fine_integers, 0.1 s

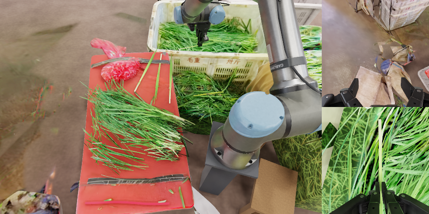R 208 -1051 242, 0 1 -100, 54 -84 -1, 7. L 369 411 854, 49 0 -87, -2 -100 -1, 87. Camera 150 -2 1120, 15 -54 -83, -96 -27 1
20823,-105142,24157,-30069,-8837,-19,724,36922,41060,85408,-30397,335,-7914,8729

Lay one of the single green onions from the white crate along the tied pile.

20559,-103612,27998,-30094,-8846,-27,668,36922,41060,85410,-30397,334,-7914,8734
